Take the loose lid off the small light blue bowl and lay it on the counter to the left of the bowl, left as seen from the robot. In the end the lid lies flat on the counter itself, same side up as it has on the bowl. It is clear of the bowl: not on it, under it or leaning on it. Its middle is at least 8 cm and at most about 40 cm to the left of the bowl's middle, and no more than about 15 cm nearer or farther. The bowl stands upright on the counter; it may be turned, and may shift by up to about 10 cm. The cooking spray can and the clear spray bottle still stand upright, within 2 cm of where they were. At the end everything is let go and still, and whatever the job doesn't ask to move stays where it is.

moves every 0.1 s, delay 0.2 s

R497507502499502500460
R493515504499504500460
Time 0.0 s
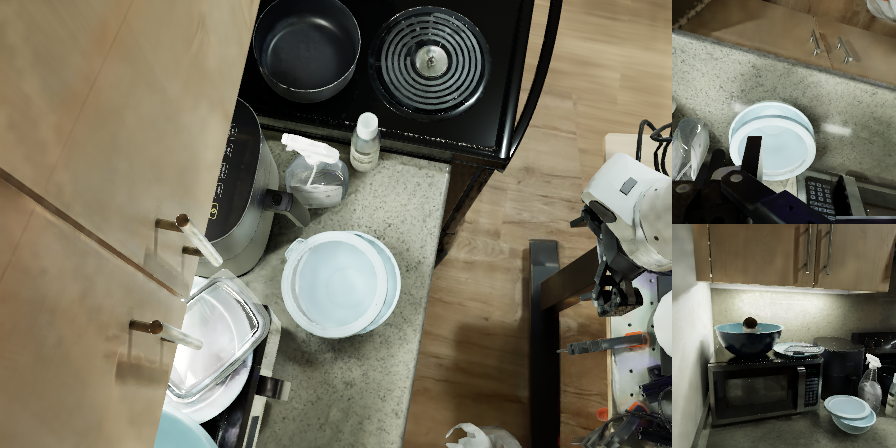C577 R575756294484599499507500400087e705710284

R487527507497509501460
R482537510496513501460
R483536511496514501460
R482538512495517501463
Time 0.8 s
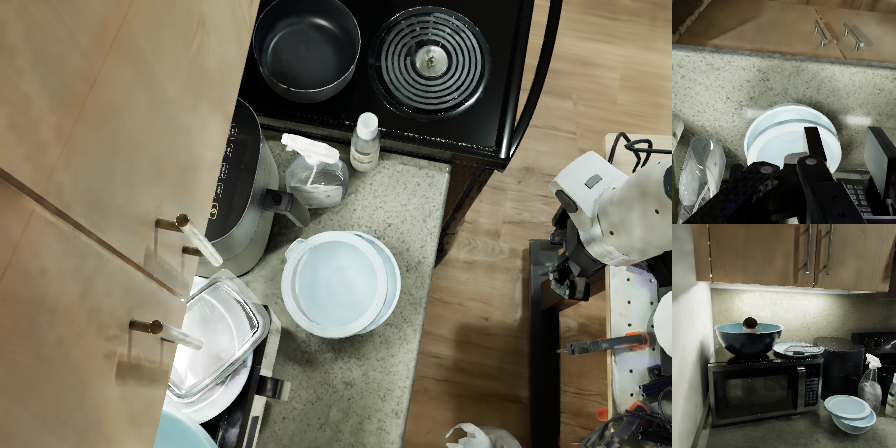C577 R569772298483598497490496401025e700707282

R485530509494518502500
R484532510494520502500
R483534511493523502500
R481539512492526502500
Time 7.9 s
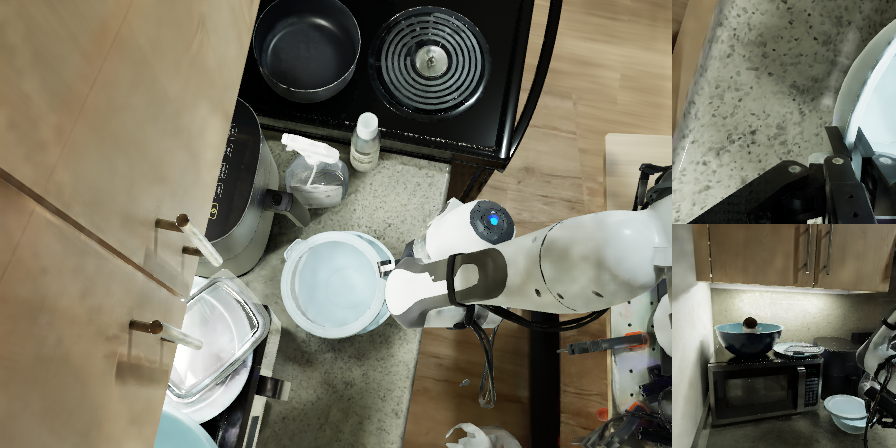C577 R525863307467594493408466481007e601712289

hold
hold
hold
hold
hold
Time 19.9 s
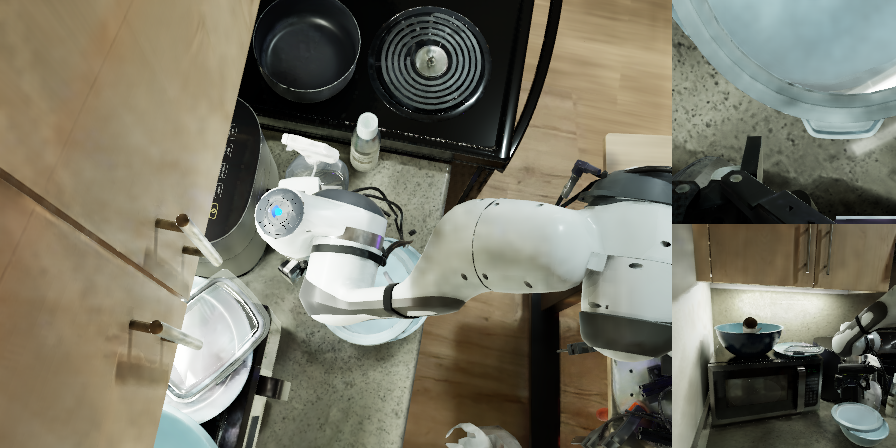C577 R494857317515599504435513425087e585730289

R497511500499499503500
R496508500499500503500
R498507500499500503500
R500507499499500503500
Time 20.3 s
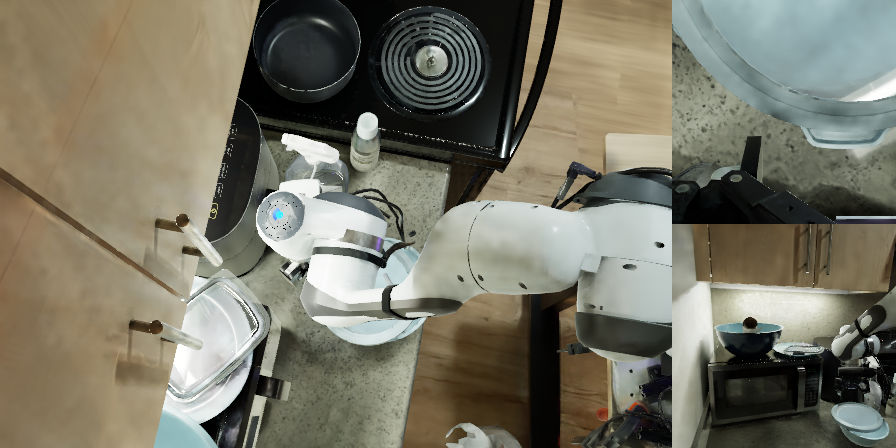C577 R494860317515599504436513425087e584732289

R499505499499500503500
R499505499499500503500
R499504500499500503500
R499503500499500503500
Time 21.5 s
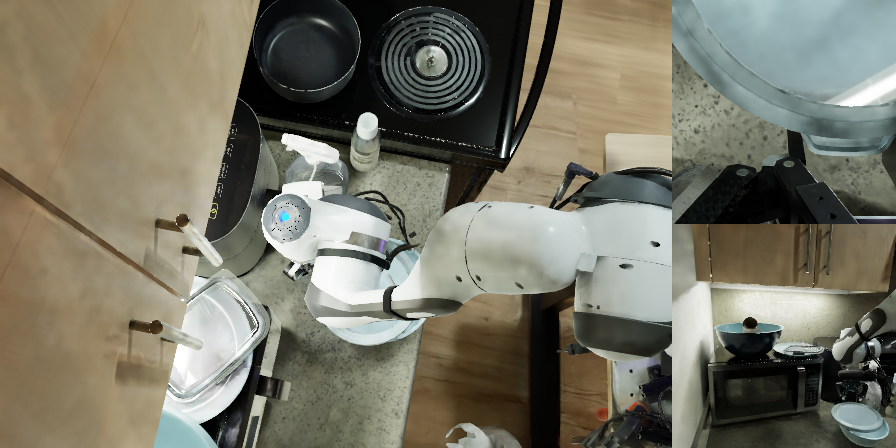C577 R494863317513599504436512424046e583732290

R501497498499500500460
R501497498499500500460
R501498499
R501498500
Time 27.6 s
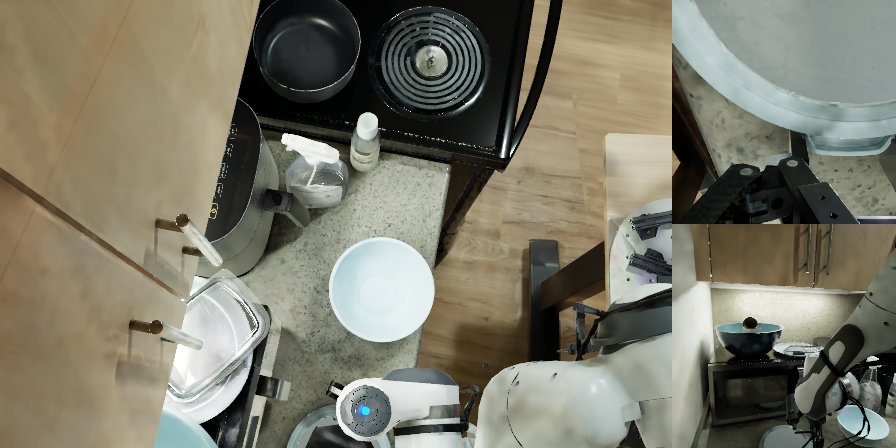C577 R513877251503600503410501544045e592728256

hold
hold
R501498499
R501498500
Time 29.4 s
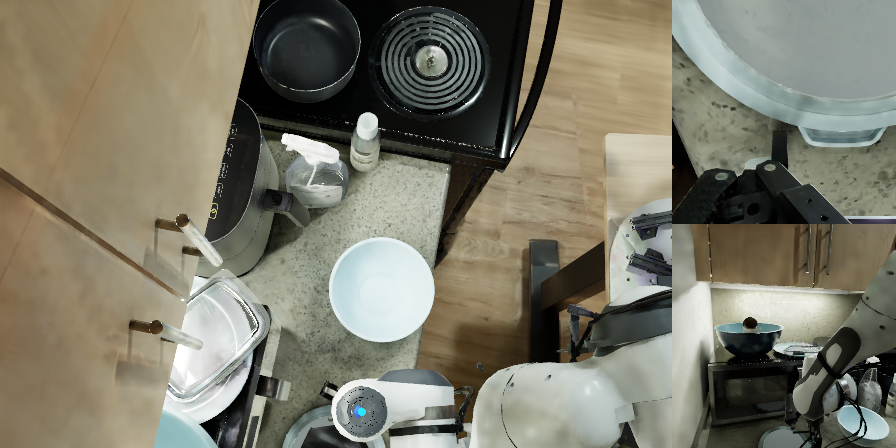C577 R511878251502600503410500544063e591729256

R502500500
hold
hold
hold
R500492501500500500525
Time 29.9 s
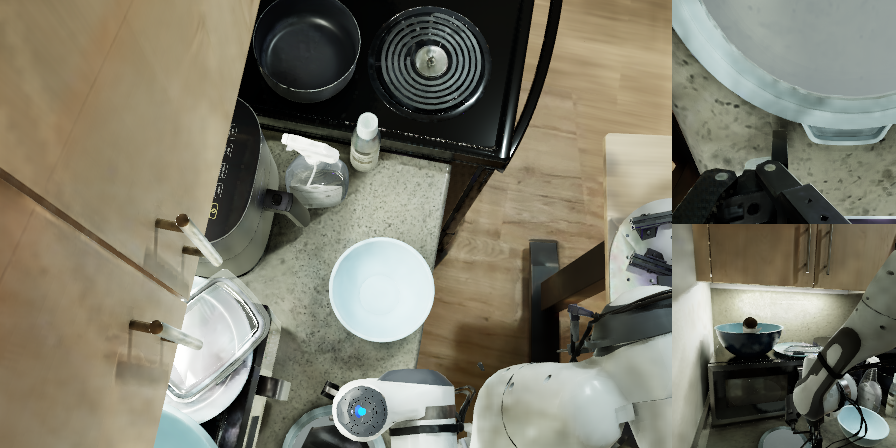C577 R511878251502600503410501544063e591729256

R500484502500500500525
R503468504500500500522
R506454506501500500513
R511443506
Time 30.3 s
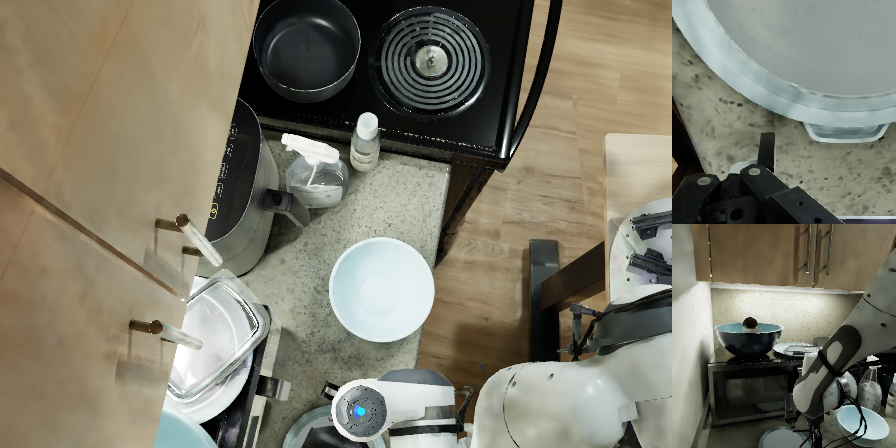C577 R511876251503600502410501544079e592727256

R515438504
R516447502
R515459501
R512477502503501501500
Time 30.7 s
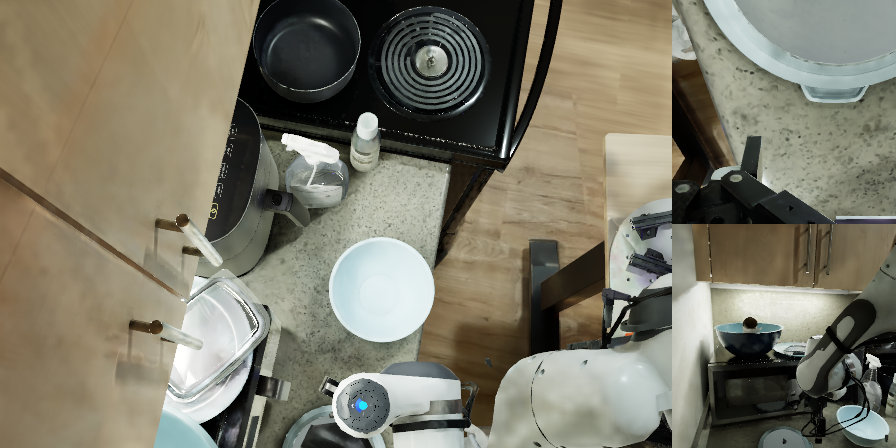C577 R512861251503600501410502543087e599719259

R508491504503502501500
R504499505504502501500
R501502505504502501500
R499502504504502501500
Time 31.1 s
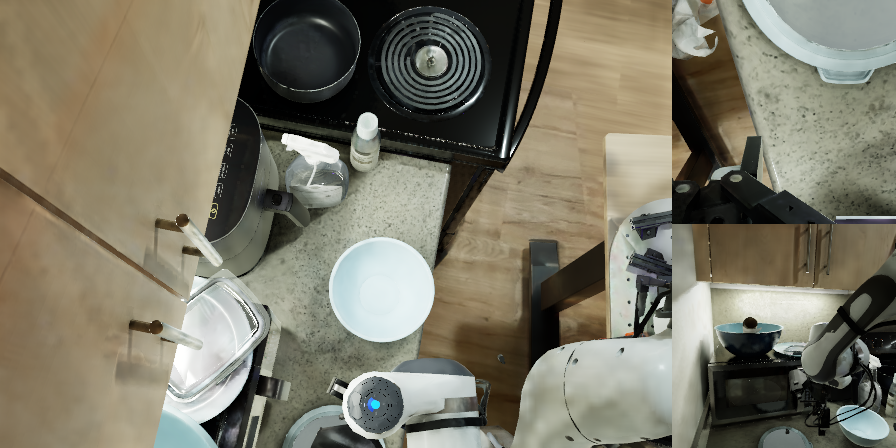C577 R516852251503600500409503542087e605713261

R498501503504502501500
R497501502503502501500
R497501501
R497502501
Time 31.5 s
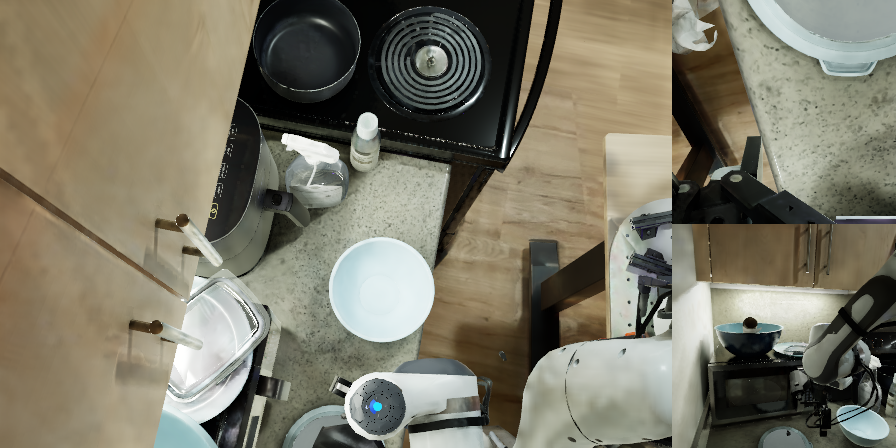C577 R516852252503600502410502543087e605712261

R497502501
R498502501
R498502501
R498502500
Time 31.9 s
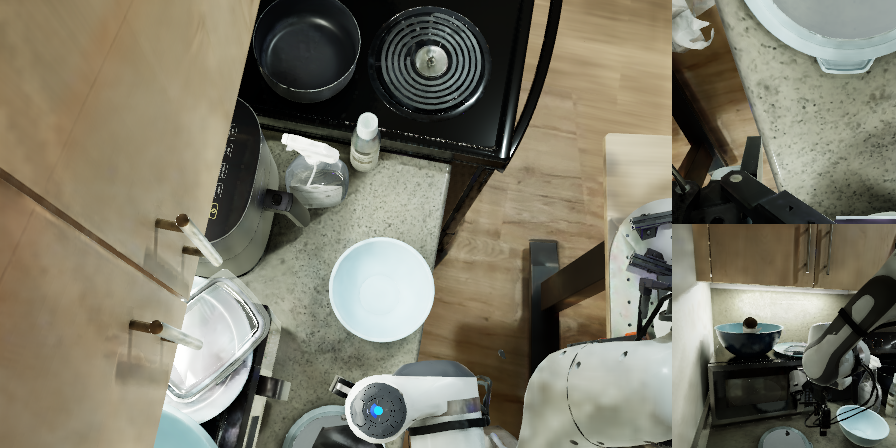C577 R516852252503600503410501544087e605712260

R498502500
R497501499
R497501499
R497500499
R498500499
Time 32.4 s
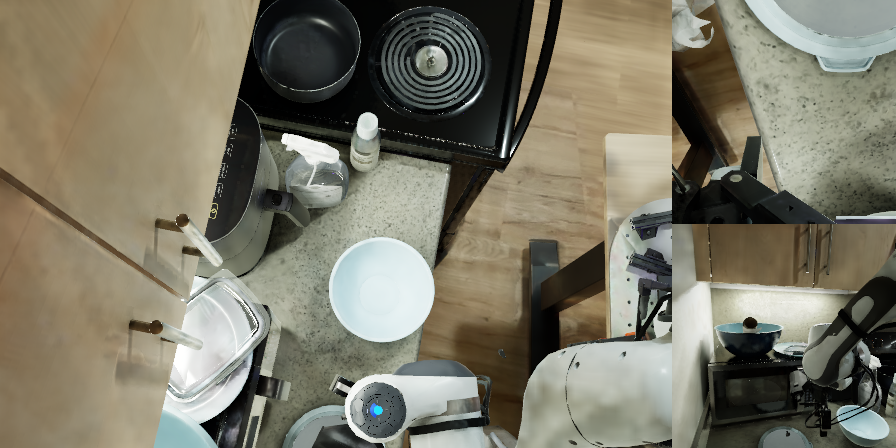C577 R516853252503600503410501544087e605713260

R498500499
hold
hold
hold
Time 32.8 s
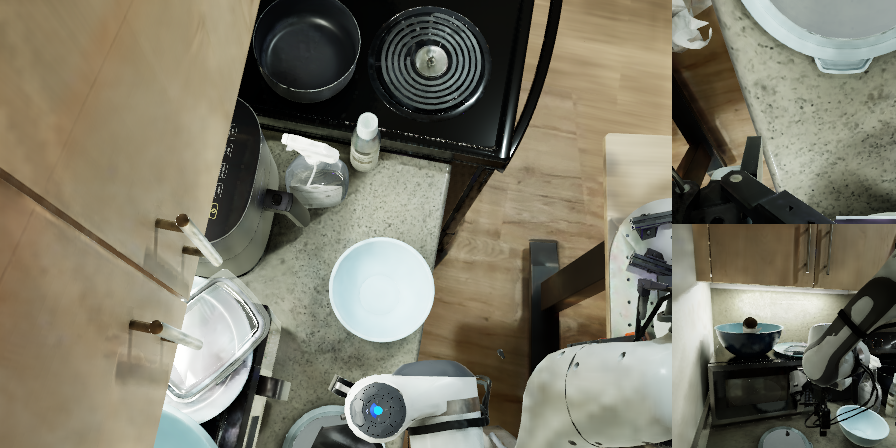C577 R516853252502600503410501544087e605713260

hold
hold
hold
hold
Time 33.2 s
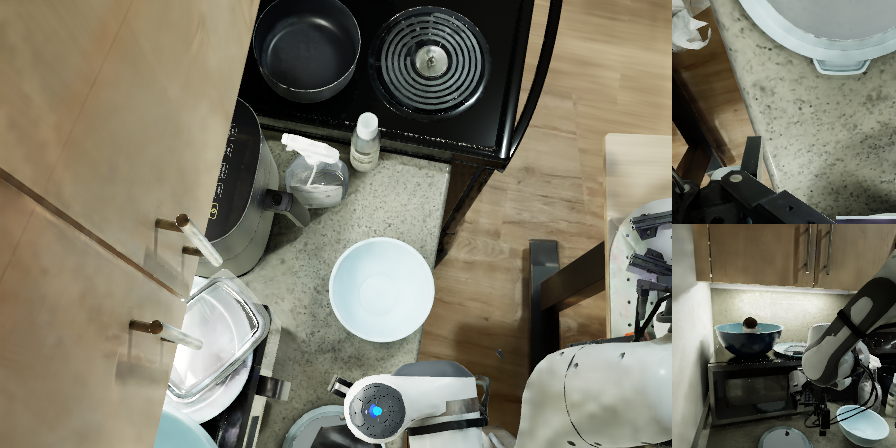C577 R516853252502600504410501544087e605713260

hold
hold
hold
hold
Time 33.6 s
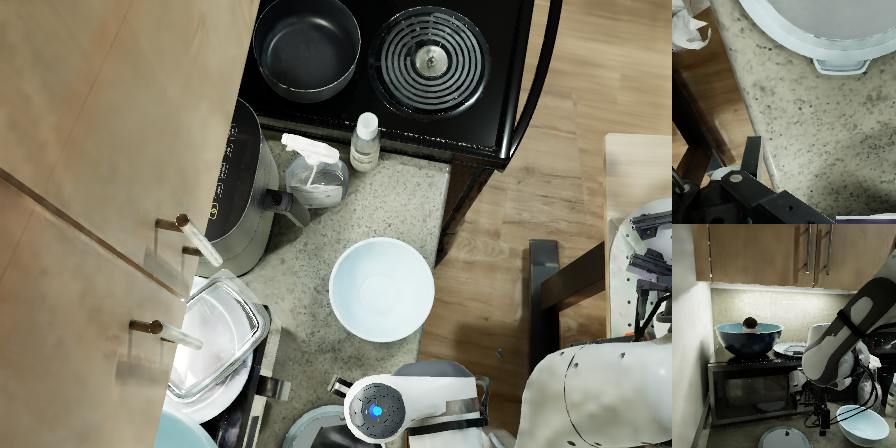C577 R516853252502600504410501544087e605713260

hold
hold
hold
hold
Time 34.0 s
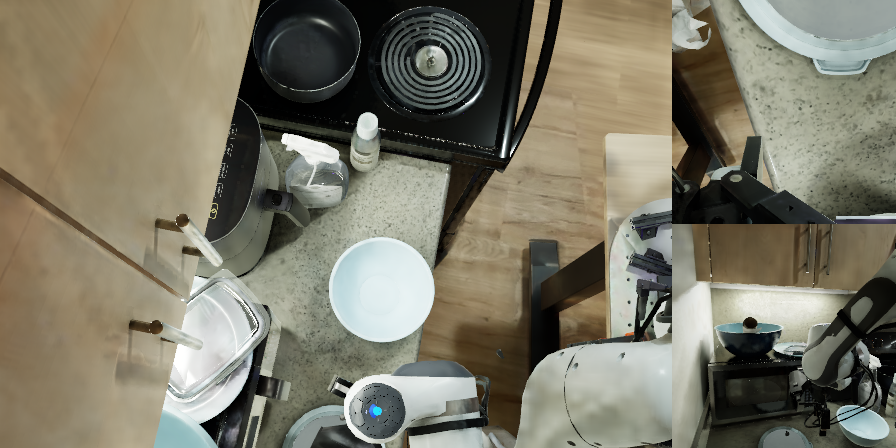C577 R516853252502600504410501544087e605713260

done
